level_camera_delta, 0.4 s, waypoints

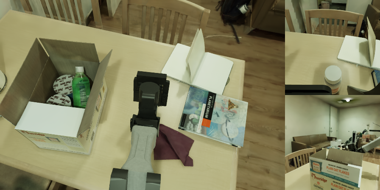R 34 708 448, 12 37 92, 99 0 -13, 69. Camera 814, 0 85 52, 100 0 0

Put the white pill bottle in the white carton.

R510528555499499501501
